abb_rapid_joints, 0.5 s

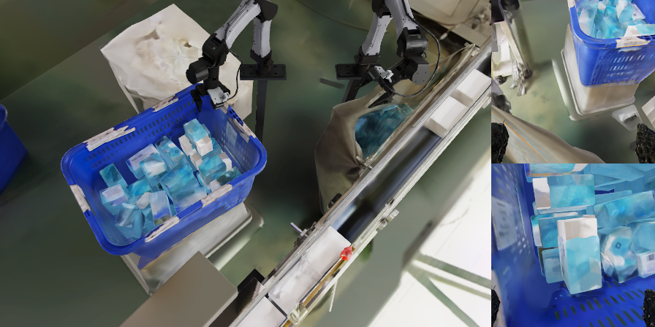R joints -44 91 70 -51 -10 -72, 270 -441 45, 33 -9 -94, 45 -86 23, 94. L joints 6 86 82 -59 53 54, 341 118 197, 35 -77 -54, -90 -44 3, 85. Camera 1169 -313 1303, -46 1 -89, 1 100 0
T_ROB_R: MoveAbsJ [-44.1,91.2,70.0,-51.2,-9.8,-72.4], vmax, fine, tool0;
T_ROB_R: g_MoveTo 94.0;
T_ROB_L: MoveAbsJ [5.8,85.8,82.3,-58.7,52.7,54.0], vmax, fine, tool0;
T_ROB_L: g_MoveTo 84.9;

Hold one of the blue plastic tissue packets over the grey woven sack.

T_ROB_R: MoveAbsJ [-47.8,100.8,69.8,-43.4,-9.7,-82.8], vmax, fine, tool0;
T_ROB_L: MoveAbsJ [1.4,96.7,90.7,-63.1,65.3,72.2], vmax, fine, tool0;
T_ROB_L: g_MoveTo 83.8;
